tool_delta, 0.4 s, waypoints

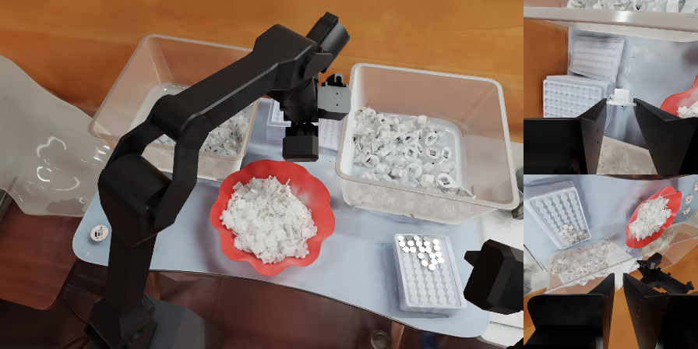R 260 395 106, -31 72 62, -89 -45 8, 10. L 82 522 408, 21 95 25, -5 26 -96, 29. Camera 636, 0 87 49, 100 1 0

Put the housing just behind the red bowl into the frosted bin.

R500500500500500500501 L621460403538536482497
